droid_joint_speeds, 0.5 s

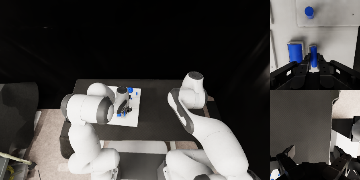R joints -1 -41 0 -154 0 111 45, 320 -251 308, -3 1 -100, -100 1 3, 85. L joints 6 13 -20 -148 13 159 -65, 422 126 52, 0 0 -100, -9 -100 0, 13. Camera -154 41 1202, 57 0 -82, 0 -100 0

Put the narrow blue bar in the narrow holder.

[0.00, 0.00, 0.00, 0.00, 0.00, 0.00, 0.00, 0.00, -0.02, 0.02, 0.02, 0.01, 0.02, 0.01, -0.01, 1.00]
